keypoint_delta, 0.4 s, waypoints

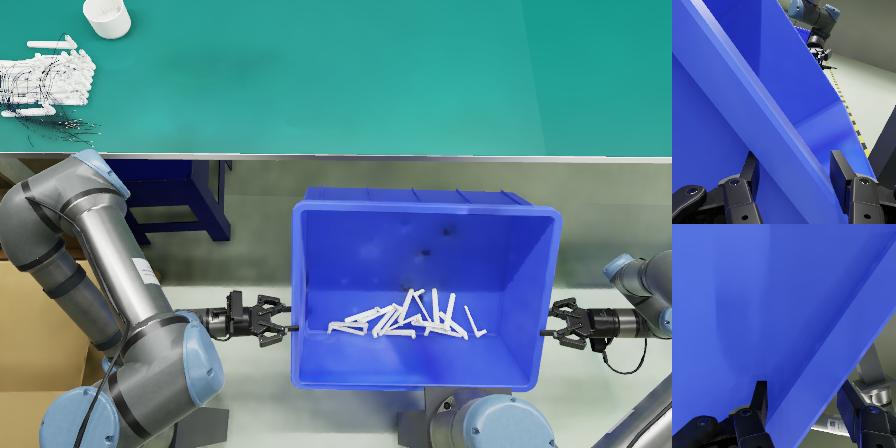R 559 1331 234, -98 18 3, -8 -29 -95, 49. L -84 1327 244, 99 15 9, 13 -29 -95, 50. Camera 1694, 2 93 36, 100 -2 0

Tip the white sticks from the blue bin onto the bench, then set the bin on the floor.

R509499497498490472503507521 L506502497497503520506486473
